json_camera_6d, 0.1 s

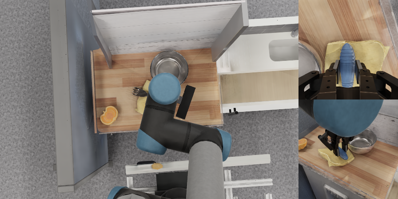R 38 0 1178, 0 10 100, -33 94 -9, 23. Camera 1216, 0 -9 -100
{"arm": {"position": [0.038, 0.000, 1.178], "rotation": [0.942, 0.333, -0.035, -0.335, 0.938, -0.088], "gripper": 0.023}}

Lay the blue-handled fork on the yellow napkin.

{"arm": {"position": [0.038, 0.000, 1.178], "rotation": [0.942, 0.333, -0.035, -0.335, 0.938, -0.088], "gripper": 0.038}}
